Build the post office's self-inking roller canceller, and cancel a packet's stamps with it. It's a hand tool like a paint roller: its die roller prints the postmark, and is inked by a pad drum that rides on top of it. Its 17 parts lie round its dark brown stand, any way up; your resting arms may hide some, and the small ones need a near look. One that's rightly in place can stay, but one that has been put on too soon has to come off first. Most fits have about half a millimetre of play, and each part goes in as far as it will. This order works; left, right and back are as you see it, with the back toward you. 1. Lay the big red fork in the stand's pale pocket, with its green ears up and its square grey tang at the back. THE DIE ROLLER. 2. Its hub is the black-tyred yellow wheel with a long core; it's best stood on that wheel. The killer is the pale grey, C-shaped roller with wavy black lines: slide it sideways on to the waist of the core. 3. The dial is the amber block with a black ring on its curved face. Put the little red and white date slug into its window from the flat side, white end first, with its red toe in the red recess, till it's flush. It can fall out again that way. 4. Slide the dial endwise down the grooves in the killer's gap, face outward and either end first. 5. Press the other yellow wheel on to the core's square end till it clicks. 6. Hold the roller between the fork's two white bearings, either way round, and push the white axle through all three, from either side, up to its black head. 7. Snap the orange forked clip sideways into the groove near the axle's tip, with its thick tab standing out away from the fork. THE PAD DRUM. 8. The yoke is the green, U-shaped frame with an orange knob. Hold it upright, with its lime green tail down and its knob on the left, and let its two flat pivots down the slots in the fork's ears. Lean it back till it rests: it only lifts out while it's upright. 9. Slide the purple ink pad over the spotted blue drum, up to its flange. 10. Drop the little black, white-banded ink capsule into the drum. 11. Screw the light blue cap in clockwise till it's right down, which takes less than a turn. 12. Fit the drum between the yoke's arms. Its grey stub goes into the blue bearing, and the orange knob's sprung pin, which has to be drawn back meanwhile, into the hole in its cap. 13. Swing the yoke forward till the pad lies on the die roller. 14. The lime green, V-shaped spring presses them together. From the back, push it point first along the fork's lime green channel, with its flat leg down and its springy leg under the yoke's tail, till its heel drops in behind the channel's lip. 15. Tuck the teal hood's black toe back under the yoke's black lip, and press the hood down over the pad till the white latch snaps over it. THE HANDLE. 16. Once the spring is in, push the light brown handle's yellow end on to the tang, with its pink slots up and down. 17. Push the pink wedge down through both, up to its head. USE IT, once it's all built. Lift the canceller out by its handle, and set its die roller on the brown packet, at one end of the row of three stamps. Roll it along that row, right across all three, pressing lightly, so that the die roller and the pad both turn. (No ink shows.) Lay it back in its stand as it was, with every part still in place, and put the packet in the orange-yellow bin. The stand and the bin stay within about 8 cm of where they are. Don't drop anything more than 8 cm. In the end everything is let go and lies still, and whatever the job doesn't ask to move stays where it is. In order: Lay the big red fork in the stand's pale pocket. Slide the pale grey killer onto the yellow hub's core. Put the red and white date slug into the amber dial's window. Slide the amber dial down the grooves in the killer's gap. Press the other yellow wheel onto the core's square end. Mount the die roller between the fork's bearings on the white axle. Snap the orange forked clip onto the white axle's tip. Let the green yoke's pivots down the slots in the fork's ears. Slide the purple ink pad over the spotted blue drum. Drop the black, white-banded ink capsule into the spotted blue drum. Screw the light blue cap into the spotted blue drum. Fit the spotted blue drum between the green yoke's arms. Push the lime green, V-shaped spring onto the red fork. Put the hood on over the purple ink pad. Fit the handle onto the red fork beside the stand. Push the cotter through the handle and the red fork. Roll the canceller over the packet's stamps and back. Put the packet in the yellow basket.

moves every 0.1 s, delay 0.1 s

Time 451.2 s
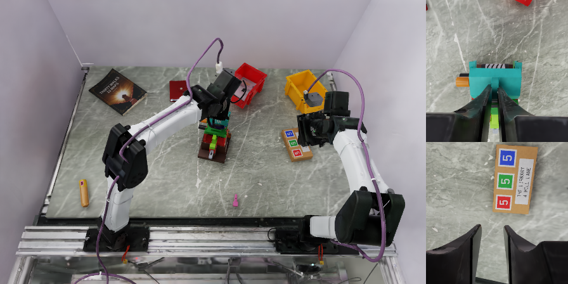C559 R583704376485583554596500526031 L513698399517573566597499476009

L498509497
L498507497
L498506497
L498507497
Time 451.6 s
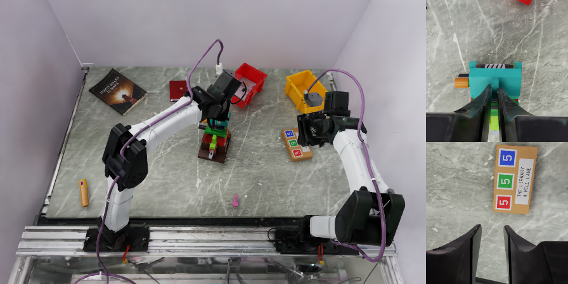C559 R583704376485583554596500526031 L513699399518573566597499476009

L498506497
L499504498
hold
hold
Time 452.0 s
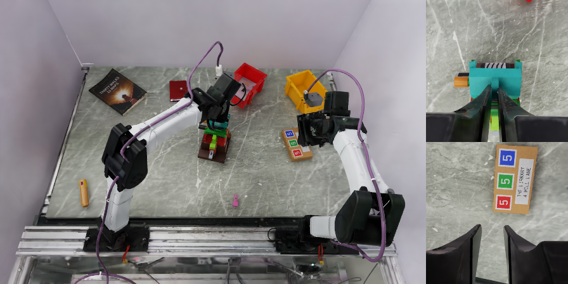C559 R583704376485583554596500526031 L513701398517573566597499475009

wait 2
L498501496499499501492
L498501493498499501492
L497501492497499501492
L497502493497500501492
L497502494497500502492
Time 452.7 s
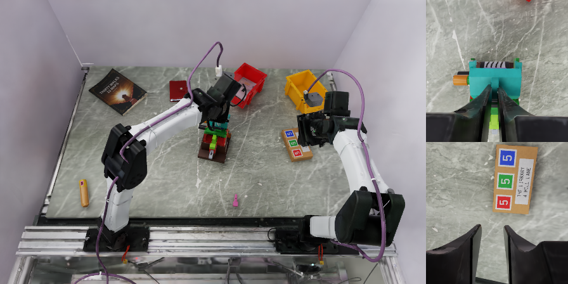C559 R583704376485583554596500526031 L513700397517573566597499476009

L498502495
L498503495
L498502495
L498502495
L498502496
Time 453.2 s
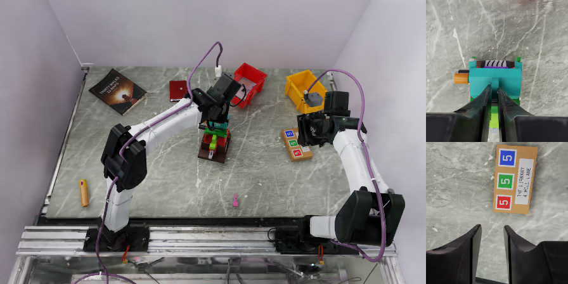C559 R583704376485583554596500526031 L513700397516574566597499477009

L499502496
L499501496
L499500498
hold
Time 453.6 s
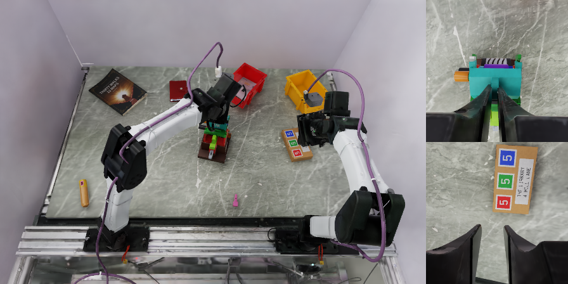C559 R583704376485583554596500526031 L512701396516574565597500477009

hold
hold
hold
hold
hold
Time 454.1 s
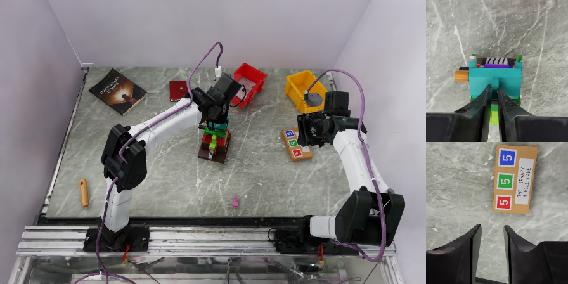C559 R583704376485583554596500526031 L512700396516575565597500477009

hold
hold
L501504502494500501492
L502506504487500502492
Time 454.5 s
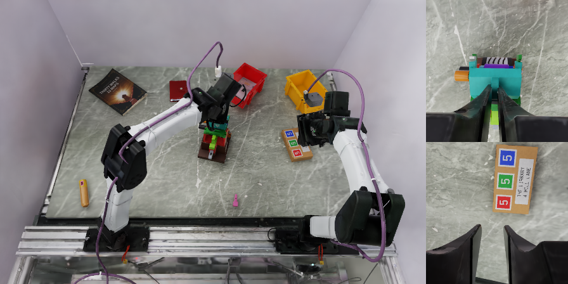C559 R583704376485583554596500526031 L512700396515575564597500477009

L502510507482500503492
L501515508479500504492
L498520504480499503492
L498520499482499503492
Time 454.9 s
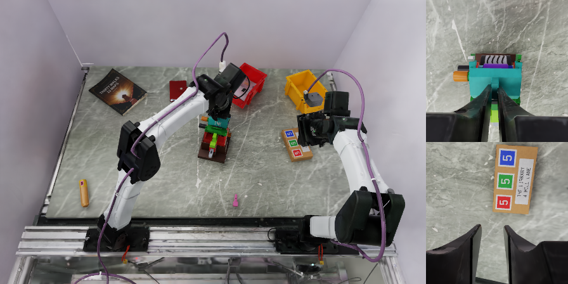C559 R583704376485583554596500526031 L514701399512585552597501475009

L497516495487499502492
L495516493490499502492
L495518491491499502492
L496519492491499502492
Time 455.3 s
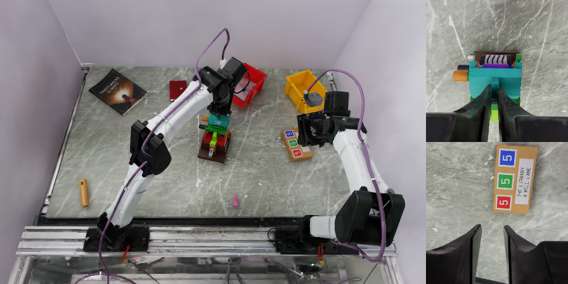C559 R583704376485583554596500526031 L514702399511588547597501476009

L496518492492499501492
L497517495493499501492
L498515498495499501492
L497515498495499501492
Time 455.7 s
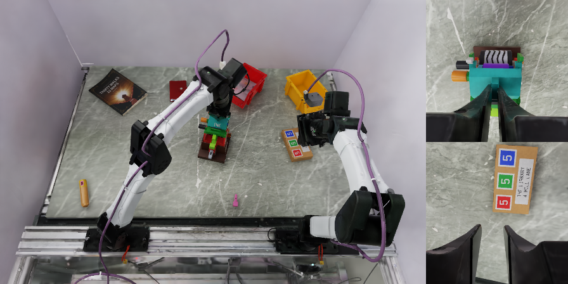C559 R583704376485583554596500526031 L513702398510589544597501476009

L498515498495499501492
L498515499495499501492
L499515498496499501492
L499513498496500501492
L499511497497500501492
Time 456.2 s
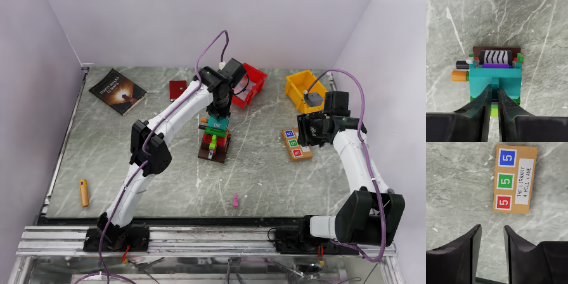C559 R583704376485583554596500526031 L513703398510590543597500476009

L499511498497500501492
L500511497497500501492
L500511497497500501492
L499510497497500501492
L499510497497500501492
L499510497497500501492
L500510497497500501492
L500510497497500501492
L500510497497500501492
L500504499499500501492
L500498501501500500492
L500498501
L499498502
L499498501501500500515
L499498501501500500515
L500498501501500500513
L501497504
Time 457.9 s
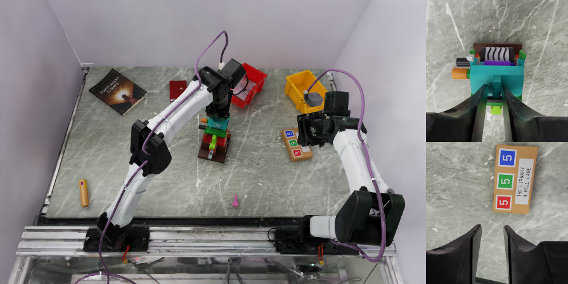C559 R583704376485583554596500526031 L512704397510591541597500476021

L500497505
L500497505
L500497504
L501497504
L501497504
L501497504
L501497504
L501497503
L501497503
L501498504
L501497503
L501498503
L501498503
L500498502
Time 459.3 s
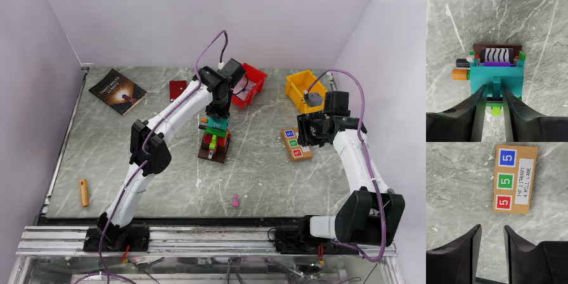C559 R583704376485583554596500526031 L512704398510590542597500476021

L500498501
L499498500
L499498500
L499498500
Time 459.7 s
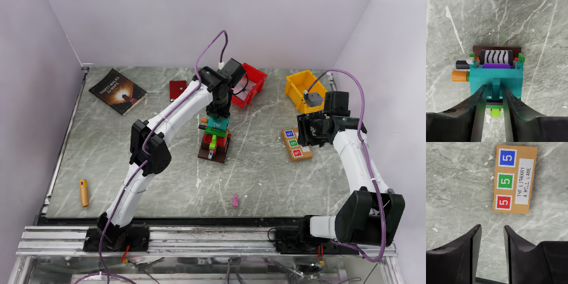C559 R583704376485583554596500526031 L513704398510590543597500476021

L499498500
L499498500
L499498500
L499498500
L499498500
L498489497
L498479495
L496470492
L497467490
L483481479496498502500
L471494470494497504500
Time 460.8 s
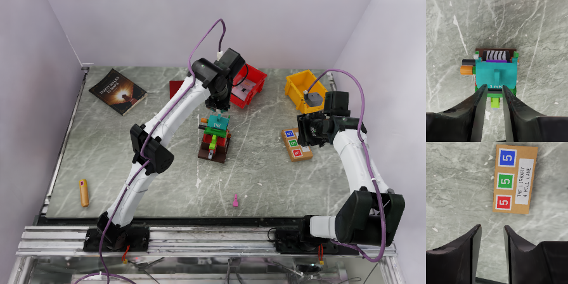C559 R583704376485583554596500526031 L512691399514586549597497477021

L471503470492497505500
L472487477500495498534
L476476487508494493534
L467483483506492494525
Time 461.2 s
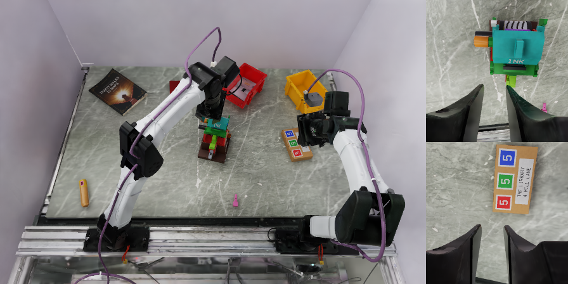C559 R583704376485583554596500526031 L501695387504592539597505478054

L473485490506493494500
L475489494506493494500
L473496491505493495500
L467502484503492496500
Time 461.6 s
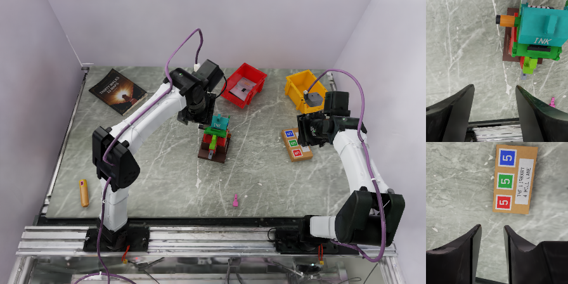C559 R583704376485583554596500526031 L491694382503591542599504483055

L472498488503493496500
L473494490505493495500
L472496490505493495500
L466503484504493496500
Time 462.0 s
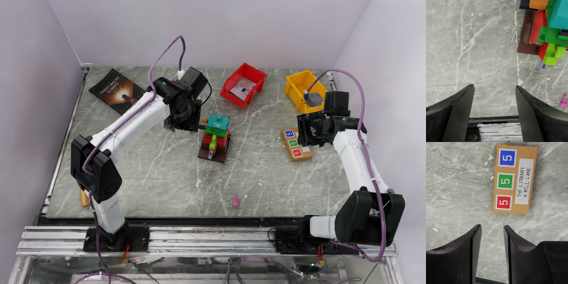C559 R583704376485583554596500526031 L480695377502590543599503489055

L472502487503494497500
L472501488503494497500
L472502488503494497500
L465507484502494498500
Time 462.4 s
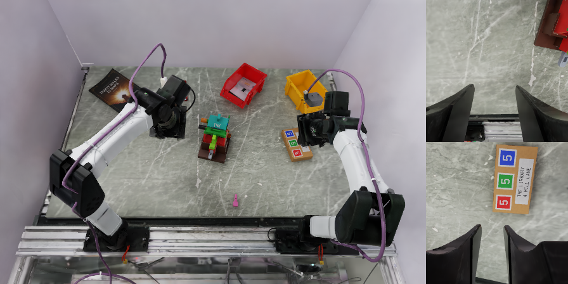C559 R583704376485583554596500526031 L470696371500590545600503495055

L471505486502495498500
L472504487503496498500
L472505487503497498500
L466510484501496498500
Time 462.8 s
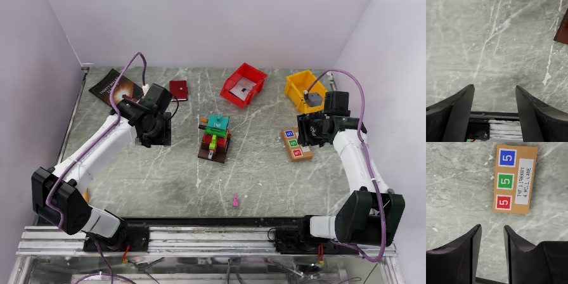C559 R583704376485583554596500526031 L459699366497589546600502503055

L472507487501497498500
L474507487501498498500
L475509486501499497500
L469513482500498497500
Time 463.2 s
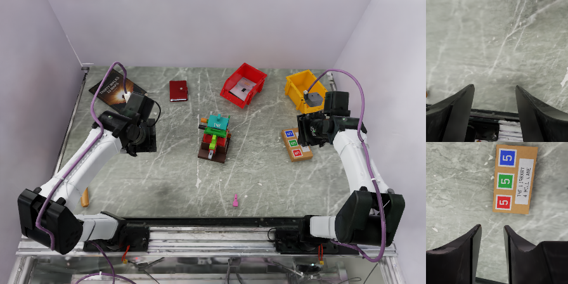C559 R583704376485583554596500526031 L447701361493588547600503509055

L475510485500499497500
L477509486501500497500
L477511487501501497500
L471515483500500497500
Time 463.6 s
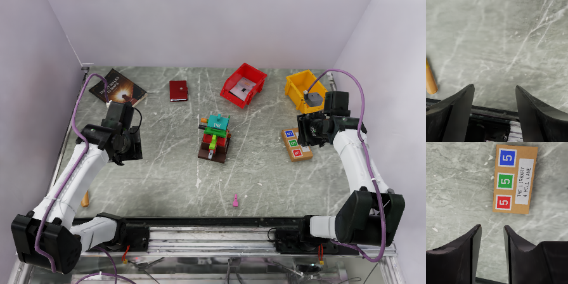C559 R583704376485583554596500526031 L436704356490588547599503515055

L476512487
L478511488501502497500
L478513489501503497500
L472516486501501496500
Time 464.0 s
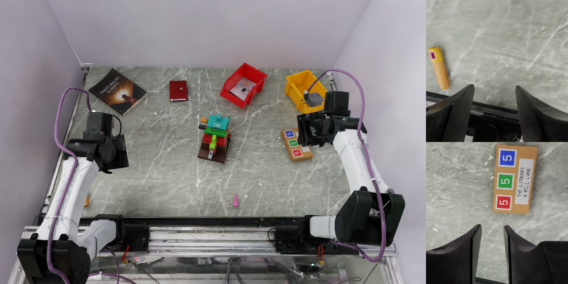C559 R583704376485583554596500526031 L425708350486588546598504522055

L478512489501502496500
L479512492502504496500
L479514493502505497500
L474518490503504497500
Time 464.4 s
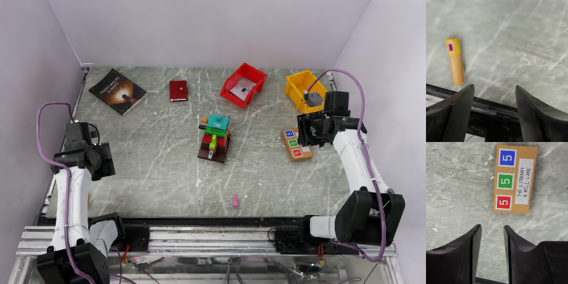C559 R583704376485583554596500526031 L415712345484588544596503528055

L479514493503504497500
L479514496504505497500
L479514499505506497500
L477517499505505497500
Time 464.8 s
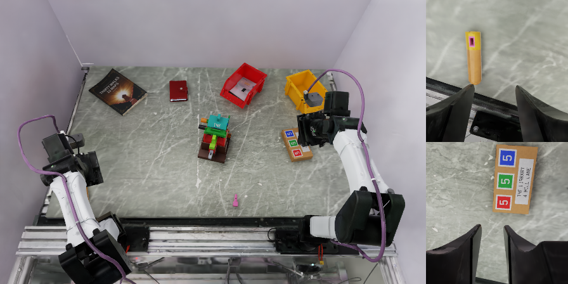C559 R583704376485583554596500526031 L405717339482588543594503533055

L484515501504505497500
L489514506505507497500
L492513509505507498500
L492514508505506497500
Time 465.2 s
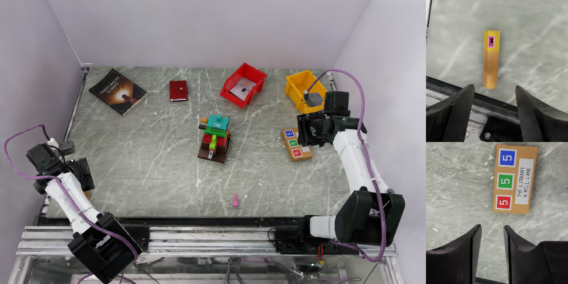C559 R583704376485583554596500526031 L399721337481588543594503534055

L493513507505504497500
L496508508505504497500
L500507511505505497500
L502508512505505497500
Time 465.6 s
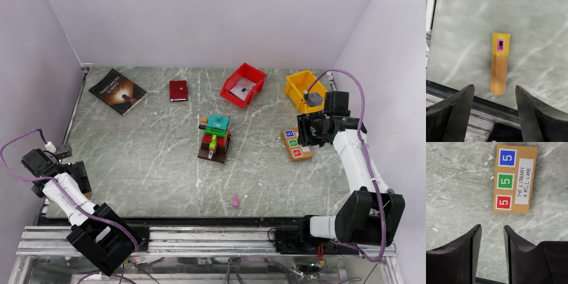C559 R583704376485583554596500526031 L396724336481588543594504534055

L503511511504504496500
L504512511504504496500
L503511511504504496500
L503509511505503496500
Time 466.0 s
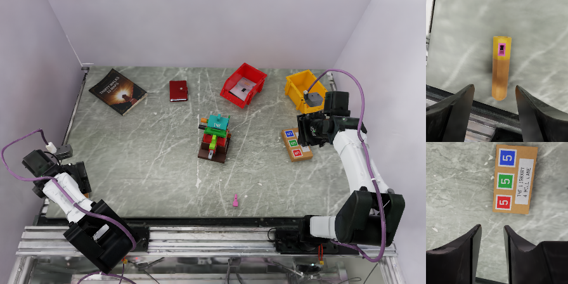C559 R583704376485583554596500526031 L395727337481588543594504534055

L504506510505503496500
L505504510505503496500
L505502509504503496500
L506502509504503496500
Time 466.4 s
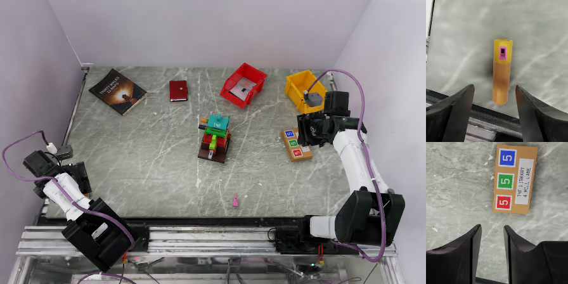C559 R583704376485583554596500526031 L395728338481588544594504534055

L507503508504503496500
L506502507503503496500
L505502505503502497500
L503500504502502498500
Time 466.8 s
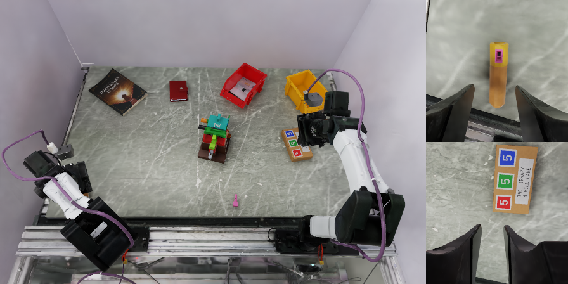C559 R583704376485583554596500526031 L396729339484587546595500532055

L501499502
hold
hold
hold
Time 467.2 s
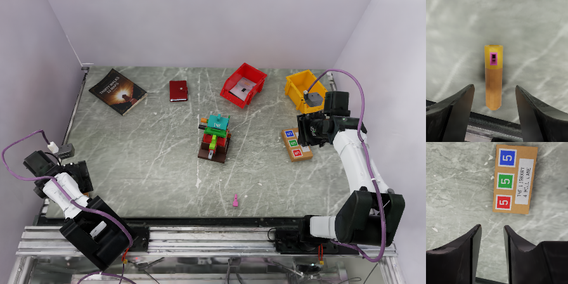C559 R583704376485583554596500526031 L397728340486587548595499531055

hold
L498507501
L498512502
L498513503
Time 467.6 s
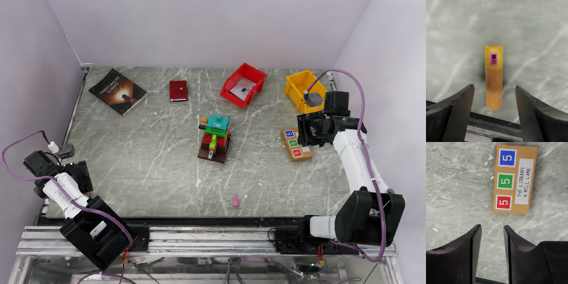C559 R583704376485583554596500526031 L396729340486587548595499530055

L498513503
L496510504
L496509505
L497508503
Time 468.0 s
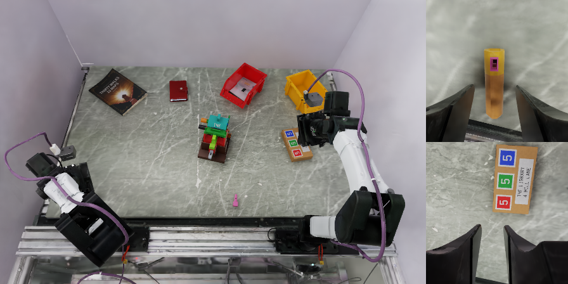C559 R583704376485583554596500526031 L396733341486587547595498530055

L498507503
L498508504
L499509504
L499508503
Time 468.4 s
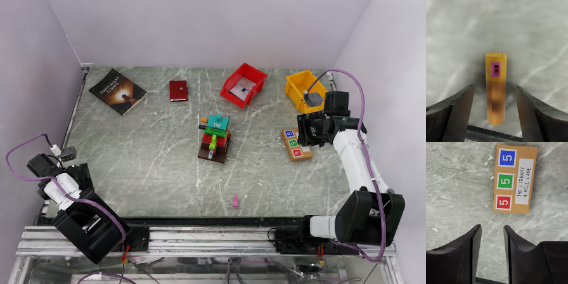C559 R583704376485583554596500526031 L395735341486587548595499530055

L500505503
L500502502
L500502501
L501502501
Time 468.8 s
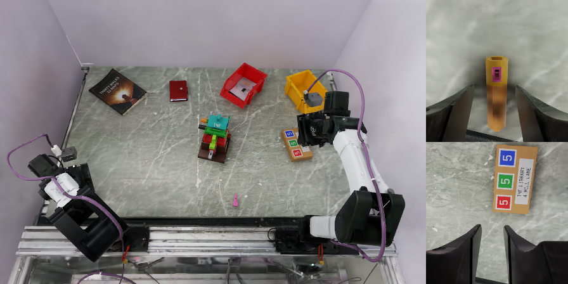C559 R583704376485583554596500526031 L395736342486586548595499530055

L502502500
L502502500
L501502499
L499501498
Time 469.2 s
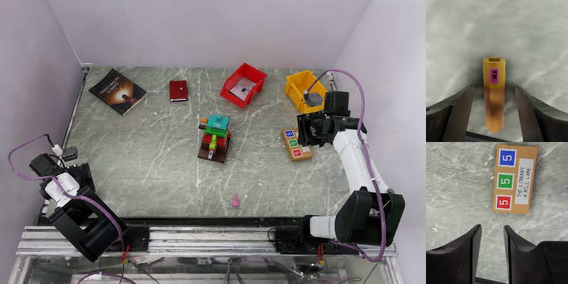C559 R583704376485583554596500526031 L396737342486587548595499530055

L499500499
hold
hold
L499500500500500500460
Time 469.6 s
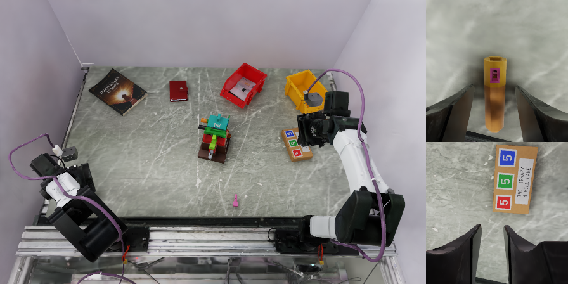C559 R583704376485583554596500526031 L395737342485587547595499531055

L500500500500500500460
L500499500500500500460
L500499500500500500477
L500499500500500500477
